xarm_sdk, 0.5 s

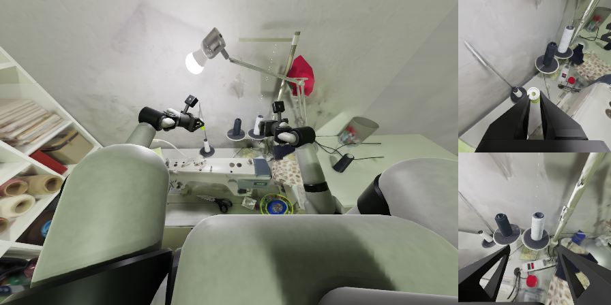R 606 -129 333, 90 16 -40, 18 -98 0, 86. L 609 202 339, 62 -56 -55, -67 -74 0, 16. Base. Camera 64 62 695, 70 0 -72, 0 -100 0
right.set_servo_cartesian([605.6, -128.7, 333.3, 179.9, -66.2, 10.2])
right.set_gripper_position(810)
left.set_servo_cartesian([609.4, 202.2, 339.3, -179.9, -56.6, -42.2])
left.set_gripper_position(154)
base.move(0.0, 0.0, 0.0)

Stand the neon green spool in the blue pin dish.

right.set_servo_cartesian([605.7, -128.8, 333.2, 179.9, -66.2, 10.3])
right.set_gripper_position(815)
left.set_servo_cartesian([609.4, 202.4, 339.2, -179.9, -56.5, -42.2])
left.set_gripper_position(0)
base.move(-0.1, -25.9, 0.0)
